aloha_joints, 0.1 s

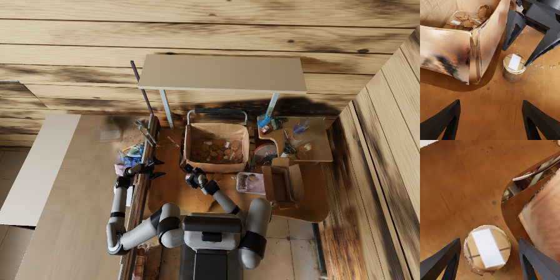R joints 11 13 -53 -129 -24 66 -23, 340 146 130, 37 61 -70, 86 -52 0, 58. L joints 38 65 44 -119 38 2 -80, 356 294 200, 23 -84 -50, -96 -27 0, 62. Camera -96 -1 1373, 48 3 -88, 4 -100 -1
[0.671, 1.139, 0.761, -2.072, 0.671, 0.035, -1.398, 0.69, 0.190, 0.227, -0.927, -2.257, -0.420, 1.160, -0.408, 0.64]

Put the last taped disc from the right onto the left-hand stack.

[0.671, 1.139, 0.761, -2.072, 0.671, 0.035, -1.398, 0.70, 0.111, 0.219, -0.942, -2.376, -0.408, 1.319, -0.436, 0.64]
